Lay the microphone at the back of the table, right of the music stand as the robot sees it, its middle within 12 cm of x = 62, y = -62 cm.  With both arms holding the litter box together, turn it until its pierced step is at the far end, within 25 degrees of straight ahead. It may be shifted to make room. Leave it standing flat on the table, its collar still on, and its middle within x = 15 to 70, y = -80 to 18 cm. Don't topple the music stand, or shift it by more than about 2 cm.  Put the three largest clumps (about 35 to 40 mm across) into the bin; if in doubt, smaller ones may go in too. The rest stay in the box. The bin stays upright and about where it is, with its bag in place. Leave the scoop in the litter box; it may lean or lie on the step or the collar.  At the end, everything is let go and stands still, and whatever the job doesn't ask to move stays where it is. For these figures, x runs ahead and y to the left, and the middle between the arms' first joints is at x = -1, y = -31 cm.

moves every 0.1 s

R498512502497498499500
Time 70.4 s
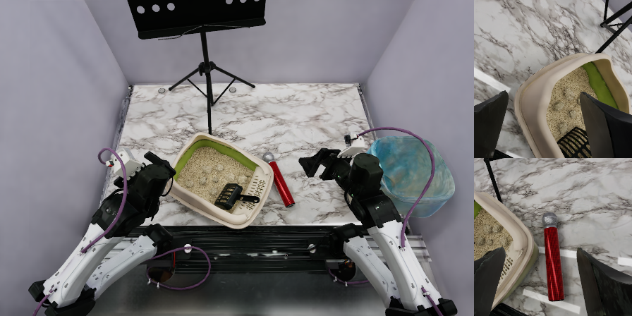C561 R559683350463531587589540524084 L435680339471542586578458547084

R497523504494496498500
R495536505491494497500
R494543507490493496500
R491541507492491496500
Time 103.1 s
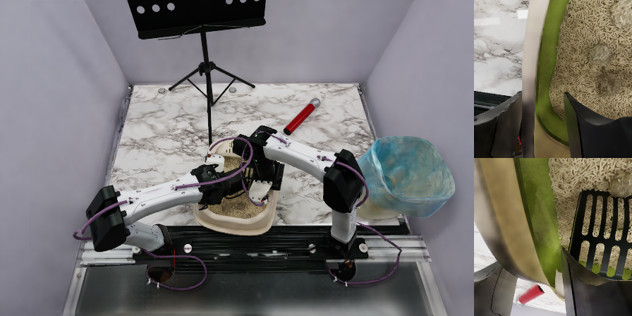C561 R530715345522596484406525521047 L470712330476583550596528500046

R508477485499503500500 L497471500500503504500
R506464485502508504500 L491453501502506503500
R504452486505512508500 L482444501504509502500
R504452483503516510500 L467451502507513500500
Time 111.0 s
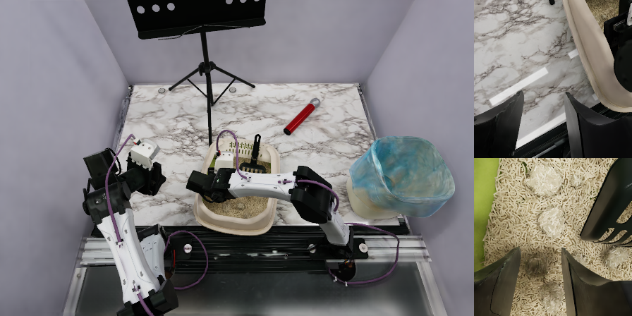C561 R486727345503577564600498497048 L439682336539558572588500453047

R510500513504505496500
R510500512504505496500
R509499511504504496500
R507498507503503497500
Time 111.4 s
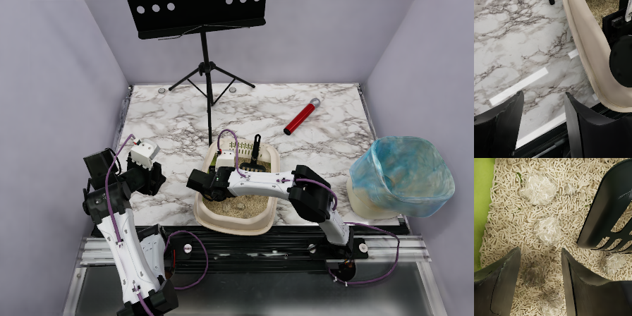C561 R488728347507575566600496494048 L439682336539558572588500453047

R505497503502502498500
R503498500
R502499499
hold
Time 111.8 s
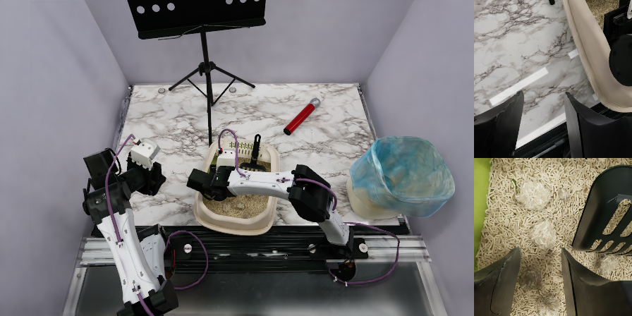C561 R489727348509574567600495492048 L439682336539558572588500453047

hold
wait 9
R500506501
R502512504
R501517506
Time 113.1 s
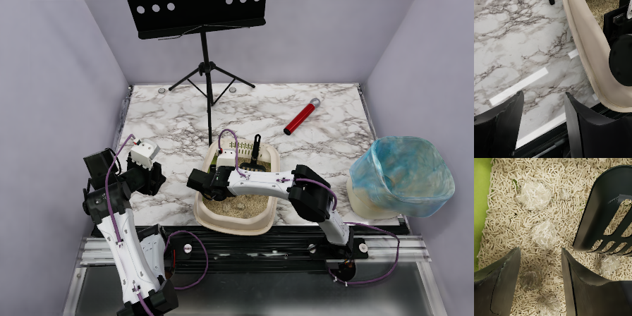C561 R489727348509574567600496492048 L439682336539558572588500453047

R502521507
R503520508
R503520507
R503519505498498498500
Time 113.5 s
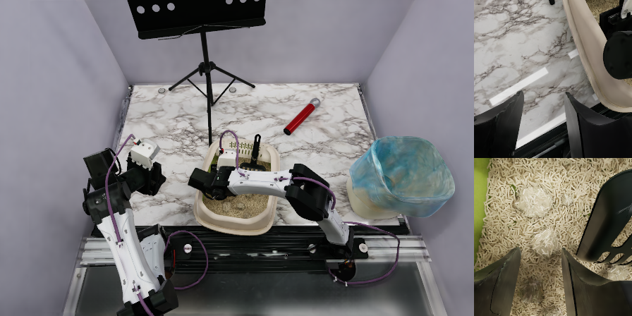C561 R489730351508573568600497490048 L439682336539558572588500453047

R503518503498498498500
R503518501498498497500
R503518500498498497500
R504516499498498497494
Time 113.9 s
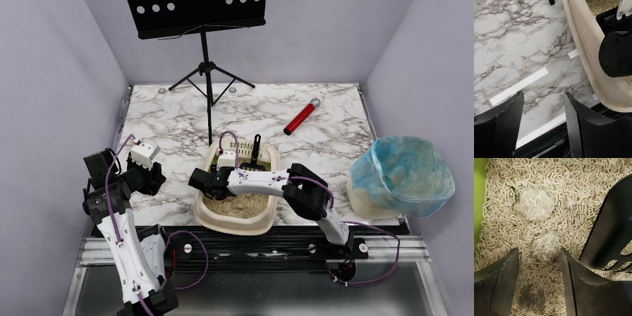C561 R488733351508573568600497491048 L439682336539558572588500453047

R504513499498498498494
R505510499498498498487
R504509499498498498487
R504508499498498498487
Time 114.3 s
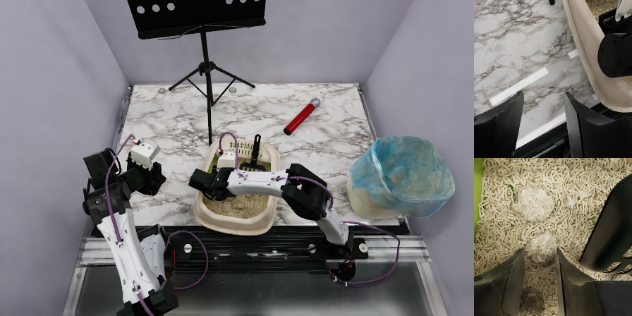C561 R488734351508573568600497491032 L439682336539558572588500453047

R504508499498499498487
R504507499498499498487
R504506499498499498487
R504506499498499499494
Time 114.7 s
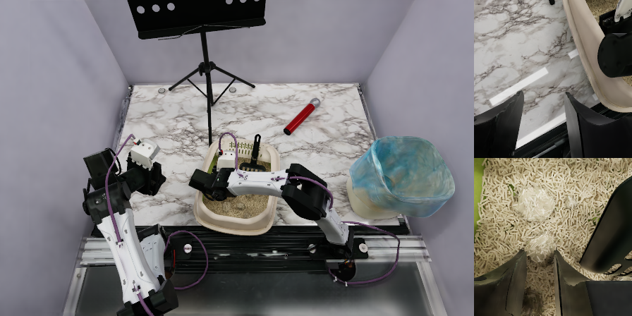C561 R488734351508573568600496492029 L439682336539558572588500453047

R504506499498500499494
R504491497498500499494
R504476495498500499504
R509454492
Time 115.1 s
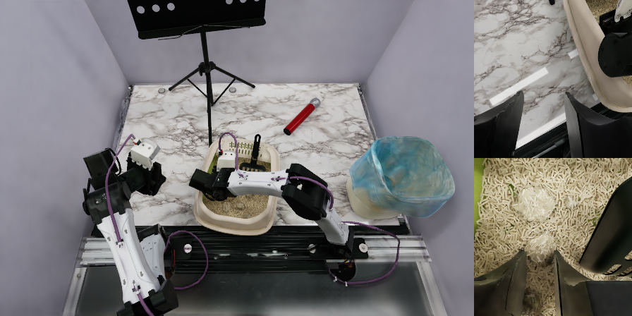C561 R489734351509574567600495493029 L439682336539558572588500453047

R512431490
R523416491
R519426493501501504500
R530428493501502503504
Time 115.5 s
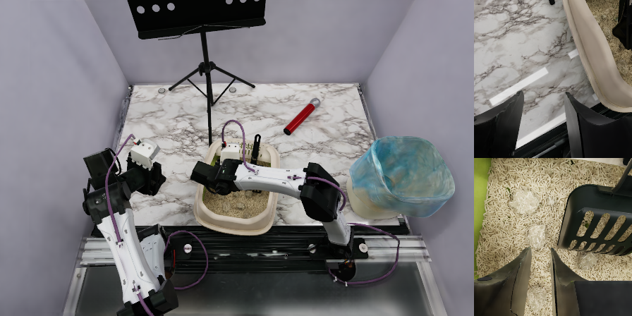C561 R494717349509574566600494493022 L439682336539558572588500453047

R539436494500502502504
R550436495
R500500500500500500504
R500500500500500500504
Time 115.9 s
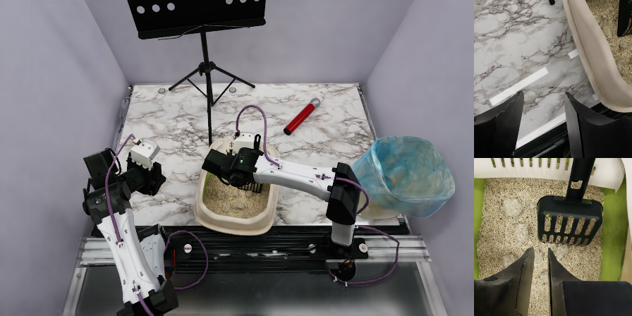C561 R502705350509575566600497491014 L439682336539558572588500453047

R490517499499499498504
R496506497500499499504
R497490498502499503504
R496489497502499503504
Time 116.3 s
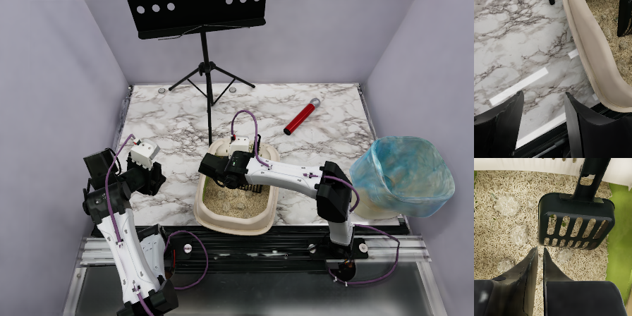C561 R501711350511576564599492491006 L439682336539558572588500453047

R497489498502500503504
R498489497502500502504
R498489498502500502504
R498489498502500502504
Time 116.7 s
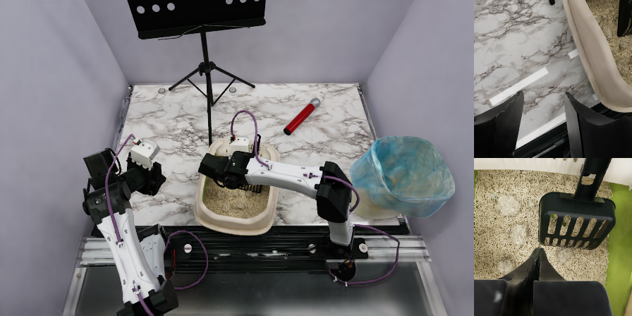C561 R500711349511576565599493492000 L439682336539558572588500453047

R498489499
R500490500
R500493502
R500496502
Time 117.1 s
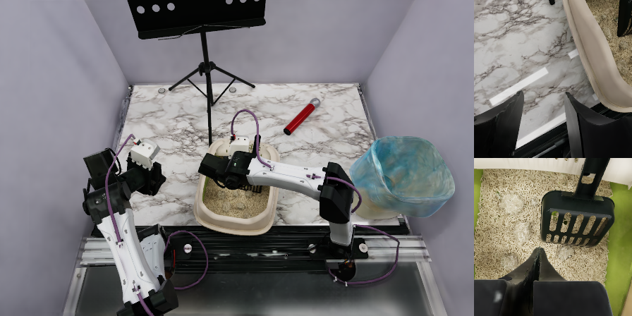C561 R500709349509575565600494492000 L439682336538558572588500453047

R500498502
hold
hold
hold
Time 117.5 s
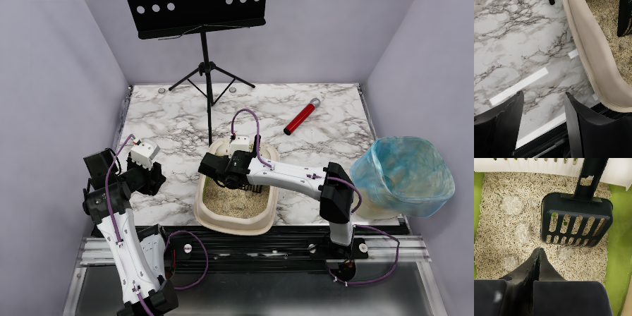C561 R500708349510575566600494492000 L439682336538558572588500453047

hold
R500502500
R492509500497502500519
R484516500494505500519
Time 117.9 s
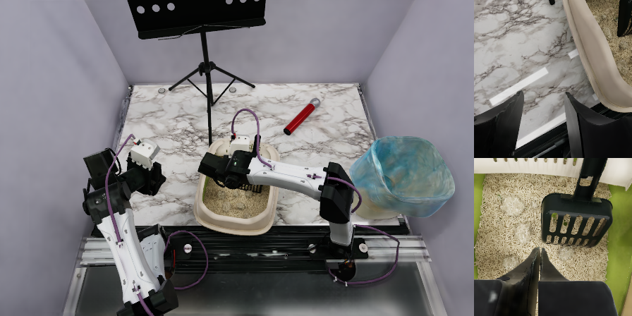C561 R499707350509574566599496491010 L439682336538558572588500453047

R477526500492507499533
R476539497489508497518
R487540493489506495513
R493538491490504496511
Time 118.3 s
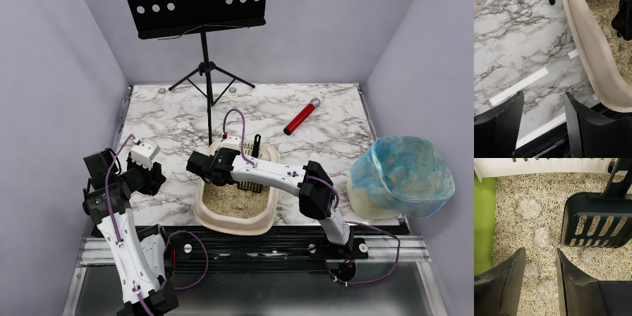C561 R492713351514577562599495484037 L439682336538558572588500453047

R496532490491503498510
R494530492492503499508
R493530493493502499500
R495530493493501498500
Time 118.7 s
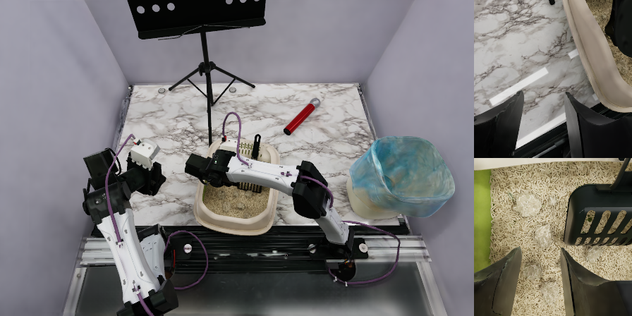C561 R491717351516578560598494481046 L439682336538558572588500453047

R497528492494500498500
R496526493494500499500
R497527493495500499500
R497530493494500499500
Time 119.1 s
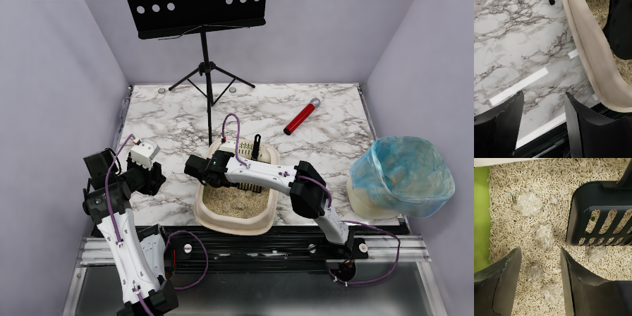C561 R490719351516579559598495480046 L439682336538558572588500453047

R498532492494500498500
R499531492494500498500
R500529492494500497500
R501527492494499497500
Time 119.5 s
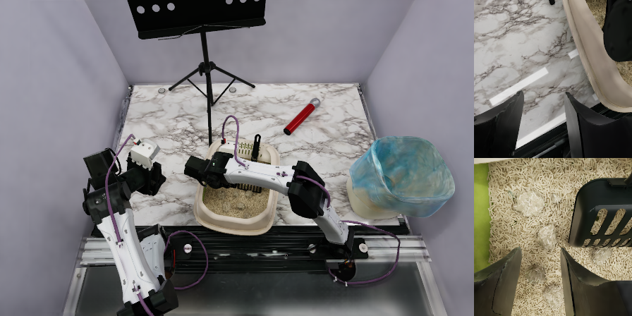C561 R490721351516579559598495480046 L439682336538558572588500453047

R500524492495499497500
R500523492495499497500
R501523492495499497500
R502521493495499497500
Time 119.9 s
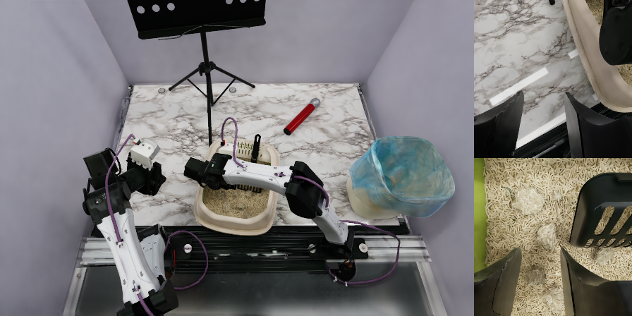C561 R490724350517580557598493480046 L439682336538558572588500453047

R502515495496500498500
R500505498
hold
R499497501
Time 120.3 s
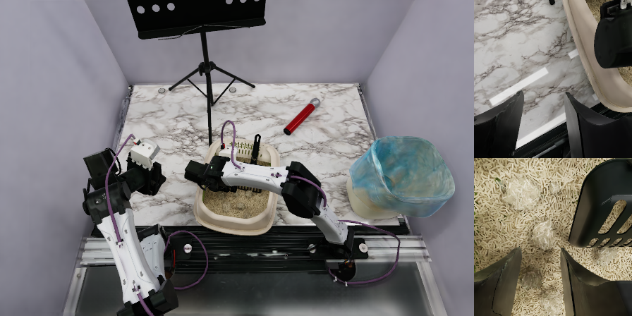C561 R490728348518582555598491481046 L439682336538558572588500453047

R499497501
R499497501
R499497501
R499497501
R499497501
R499497501
R500497501
R500497501
R501498501
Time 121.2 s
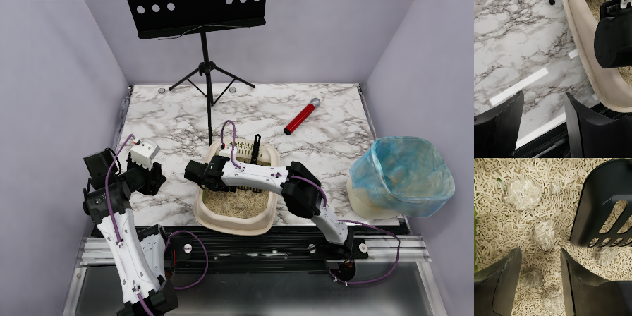C561 R490727349518582555598492481046 L439682336538558572588500453047

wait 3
R504503502
R506508504502499500500
R507513506
R507516506
R503507507
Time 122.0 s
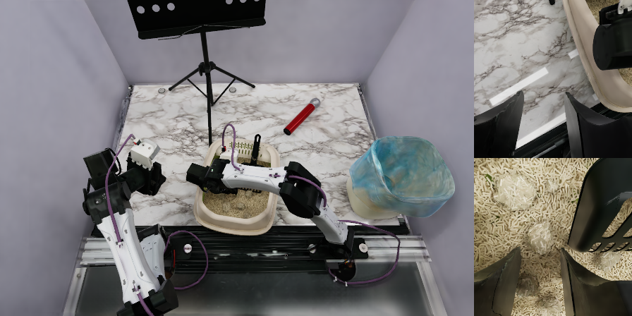C561 R491732348518582555598491481046 L439682336538558572588500453047

R501504508
R503504509
R504506508
R506509508
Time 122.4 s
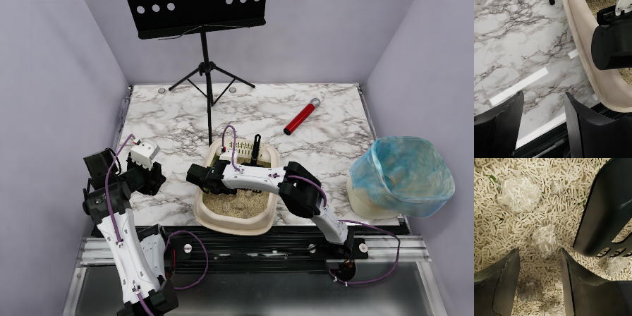C561 R490733349517582555598493481046 L439682336538558572588500453047

R506508507
R506509507
R506510506
R506509506
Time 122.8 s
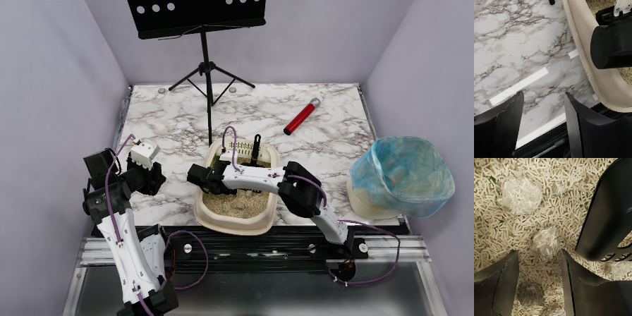C561 R490734349516581556598494481046 L439682336538558572588500453047

R507509505500499498494
R507509505500500498494
R508509505500500498487
R509508504500500497487
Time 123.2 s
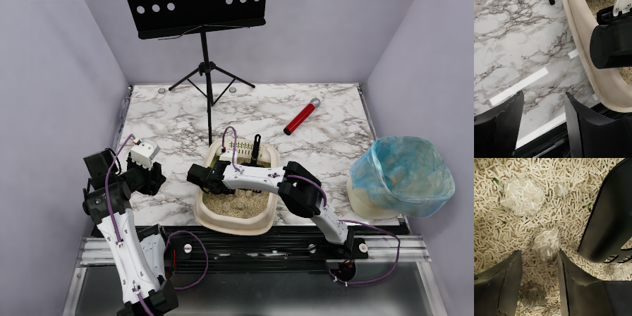C561 R489734350515581556598495481035 L439682336538558572588500453047

R509508504500499497487
R510508503499499496487
R512508502499499496487
R512508502499500495487
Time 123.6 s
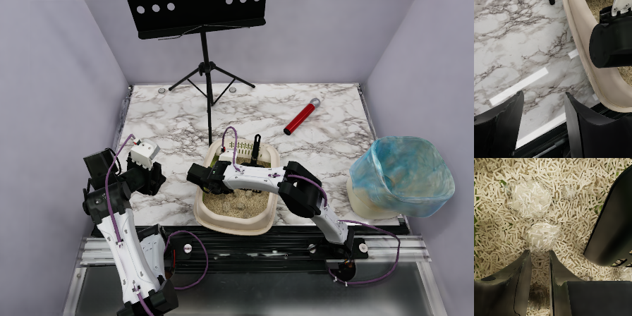C561 R488735350512581558598498481017 L439682336538558572588500453047

R513507501499500495490
R514507501498500494491
R514507500498500494493
R514507500498500494495
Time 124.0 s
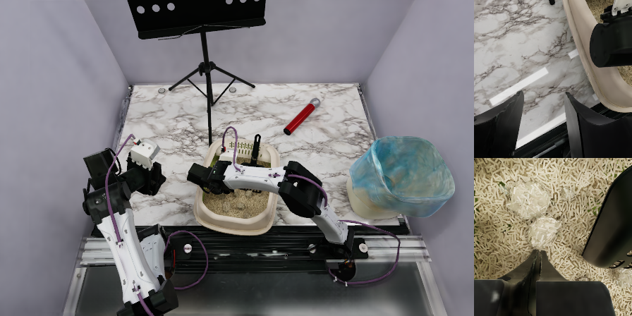C561 R488735350513581558598497481001 L439682336538558572588500453047

R513507500498500495500
R512507500498500495500
R512507500498500495500
R511507500498500495504
R511507500498500495500
R510507500498500496500
R510507500498500496500
R511507500498500496500
R511507500498500495500
R511507500498500495500
R511507500498500495500
R510507500498500496500
R507499499499500498518
R504490499501500500518
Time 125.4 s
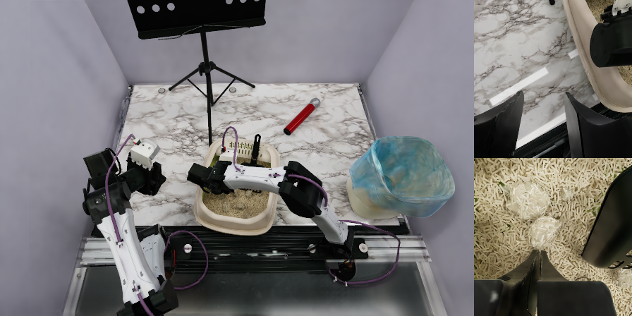C561 R489734350514581558598496482009 L439682336538558572588500453047

R504490499500500500540
R500491499501500502535
R499491499501500502527
R497492499501500503508
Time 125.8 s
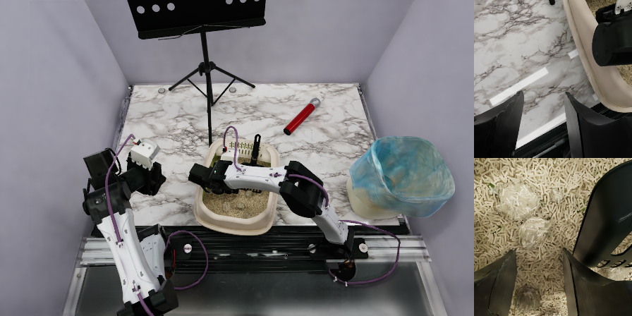C561 R491734350516580558598494482050 L439682336538558572588500453047

R496492499500500503500
R496492499500500503500
R496492499500500503500
R497491503499504504500
R498490507498507504500
R499490509498509504500
R498490509498509504500
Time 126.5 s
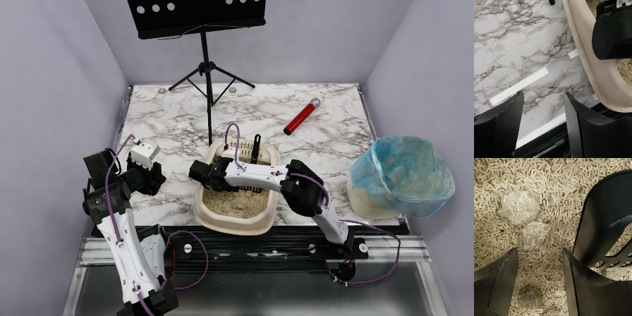C561 R491732352516581556597496477051 L439682336538558572588500453047

R499496508498508503500
R500501506497507502500
R500504507497508501500
R499505508497508501500
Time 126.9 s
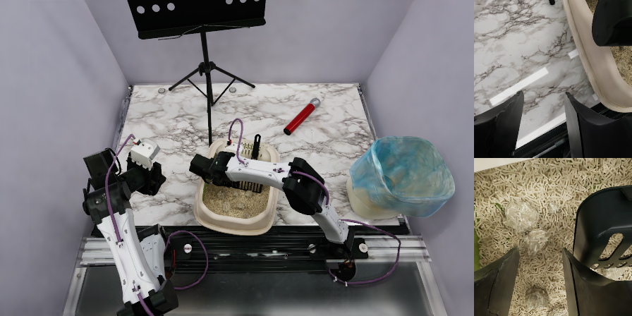C561 R491729355517582555596499471051 L439682336538558572588500453047

R499507505497506500500
R500511501497504499500
R500512498497502498500
R499511499498502498500
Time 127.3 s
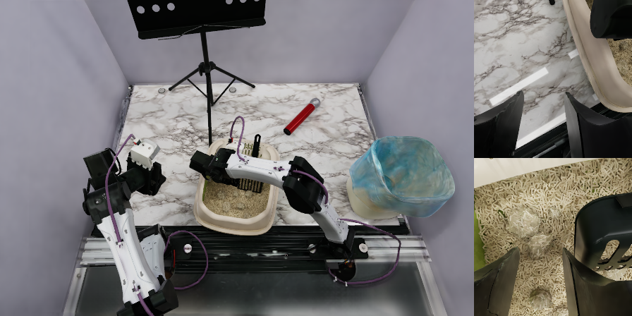C561 R491729356518582554595500468051 L439682336538558572588500453047

R498511499498502498500
R499510499
R499506499
hold
